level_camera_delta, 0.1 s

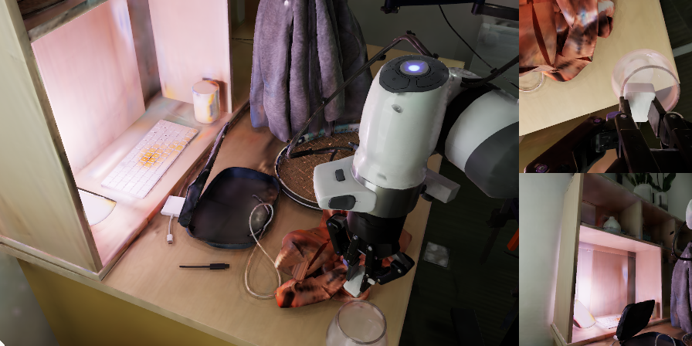R 150 588 454, -4 100 -1, 71 2 -70, 22. Camera 761, 0 65 76, 100 0 0

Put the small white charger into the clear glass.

R503503484501493497478
